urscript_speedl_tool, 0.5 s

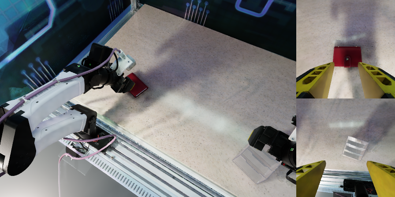R 344 526 132, 11 92 37, 85 10 -52, 96. L -89 625 435, 47 76 45, 68 2 -73, 57. Camera 705, 0 87 49, 100 0 0

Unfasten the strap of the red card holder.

speedl(in_tool([0.000, 0.000, 0.000, 0.00, 0.00, 0.00]), a=5) # right
rq_move(0) # right
speedl(in_tool([-0.018, -0.002, 0.037, 0.02, 0.05, 0.01]), a=5) # left
rq_move(159) # left
